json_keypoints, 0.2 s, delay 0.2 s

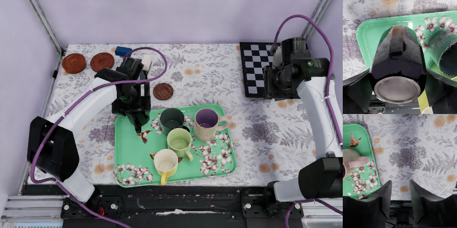R 301 -296 236, 48 1 -88, 0 -100 -1, 33. L 311 159 137, 34 -5 -94, 2 -100 6, 76. Camera -182 7 948, 51 2 -86, 0 -100 -3
{"right": {"points": [243.7, -296.8, 341.0, 300.9, -269.6, 235.8, 301.1, -322.3, 235.5]}, "left": {"points": [270.2, 165.3, 249.6, 312.2, 111.2, 140.1, 310.6, 206.6, 134.1]}}

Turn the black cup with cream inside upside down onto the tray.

{"right": {"points": [244.0, -296.8, 341.1, 301.6, -269.0, 236.0, 301.8, -322.9, 235.7]}, "left": {"points": [260.1, 168.8, 226.8, 290.0, 140.9, 110.7, 289.8, 195.5, 110.4]}}
